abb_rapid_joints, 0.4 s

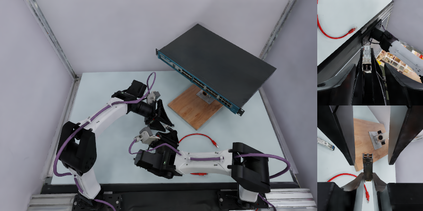R joints 74 103 67 -26 76 5, 245 -23 172, 97 -14 -20, 8 -58 81, 12. L joints -28 105 82 -42 51 -41, 271 3 193, -11 -82 -56, 7 -57 82, 45. Camera -124 20 925, 56 2 -83, -2 -100 -3
T_ROB_R: MoveAbsJ [74.5,103.5,67.3,-26.0,76.3,5.1], vmax, fine, tool0;
T_ROB_R: g_MoveTo 12.3;
T_ROB_L: MoveAbsJ [-27.6,104.6,82.0,-41.7,51.5,-40.7], vmax, fine, tool0;
T_ROB_L: g_MoveTo 45.2;

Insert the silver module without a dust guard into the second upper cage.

T_ROB_R: g_MoveTo 0.0;
T_ROB_L: MoveAbsJ [-28.3,103.5,79.4,-37.8,49.7,-43.1], vmax, fine, tool0;
T_ROB_L: g_MoveTo 46.1;
